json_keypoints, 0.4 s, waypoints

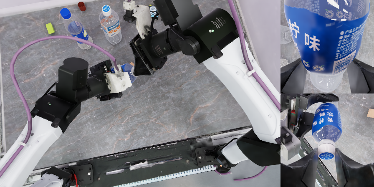R 316 -21 258, 10 70 -70, 68 -57 -47, 29. L 326 66 154, 38 -68 -63, -92 -20 -34, 62. Camera 145 -5 753, 19 -2 -98, -14 -99 0
{"right": {"points": [304.1, -105.7, 342.9, 299.6, -7.5, 269.9, 333.0, -35.2, 247.0]}, "left": {"points": [280.9, 147.7, 229.2, 288.2, 58.2, 139.6, 364.1, 74.4, 167.6]}}

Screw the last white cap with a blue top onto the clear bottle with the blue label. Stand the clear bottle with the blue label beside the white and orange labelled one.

{"right": {"points": [302.3, -105.8, 342.6, 290.9, -3.2, 272.9, 336.7, -40.4, 242.4]}, "left": {"points": [282.0, 147.3, 229.6, 308.3, 61.9, 146.9, 347.3, 70.2, 161.5]}}
